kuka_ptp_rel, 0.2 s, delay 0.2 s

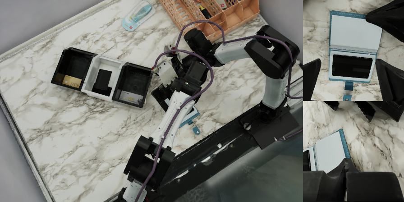R joints 18 113 48 14 -61 -15, 302 -57 22, 4 93 -35, 84 -23 -50, 0. L joints -60 111 88 -55 -23 -68, 236 -22 80, 43 5 -90, 16 -99 3, 87. Camera 49 195 1062, 22 -14 -97, -53 -85 0

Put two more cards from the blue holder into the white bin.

L: PTP_REL {A1 0.00, A2 0.36, A3 -0.82, A4 1.19, A5 -0.02, A6 -0.05}
L: GRIP(87.4)
